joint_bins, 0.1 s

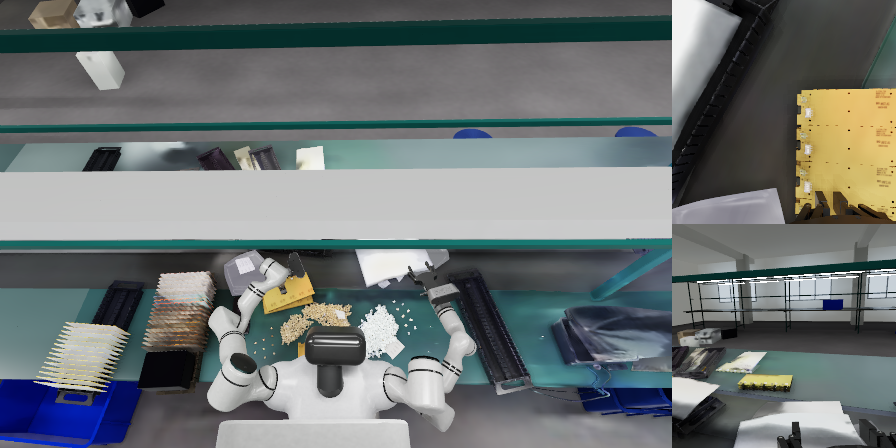R joints -9 122 -57 -105 -103 -59 119, 428 -315 212, 93 27 -25, 28 -96 0, 64. L joints -45 -101 101 79 147 96 -148, 418 227 62, 24 8 -97, -89 -39 -25, 13. Camera -126 -41 1346, 55 3 -83, 2 -100 -3

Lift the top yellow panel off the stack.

128 128 128 128 128 128 128 255 119 129 125 107 122 125 137 52
